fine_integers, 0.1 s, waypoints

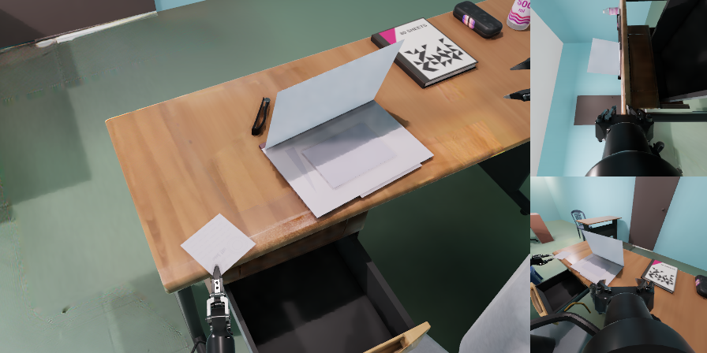R 303 -456 195, 76 29 -58, 37 -93 3, 88. L 472 188 6, 79 -62 1, 1 -1 -100, 29. Camera 104 418 846, 44 -43 -79, -69 -72 0
30340,-45619,19538,-26166,-5222,-13577,8775,47209,18836,555,-8132,16722,-16886,2918

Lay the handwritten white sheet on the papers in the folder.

30340,-45619,19538,-26166,-5222,-13577,8780,47258,18879,484,-8209,16717,-16787,0
